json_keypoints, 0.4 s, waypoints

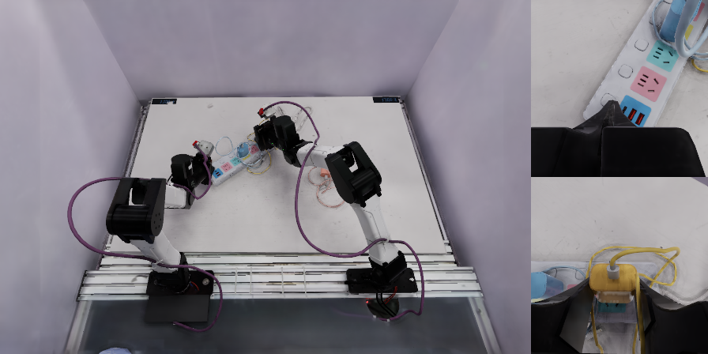R 526 59 70, 73 59 -35, 62 -78 -1, 42. L 396 239 49, 84 -34 -43, -38 -93 0, 0. Camera -182 25 946, 51 2 -86, -1 -100 -2
{"right": {"points": [438.5, -10.9, 112.6, 506.7, 83.7, 70.7, 545.3, 35.2, 69.8]}, "left": {"points": [295.9, 279.4, 100.5, 392.6, 229.4, 49.1, 400.2, 247.9, 49.1]}}

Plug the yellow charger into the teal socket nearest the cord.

{"right": {"points": [435.6, -7.2, 103.2, 518.8, 72.3, 67.8, 531.3, 56.6, 67.6]}, "left": {"points": [284.3, 278.8, 86.3, 375.7, 230.1, 24.9, 383.1, 248.6, 24.4]}}
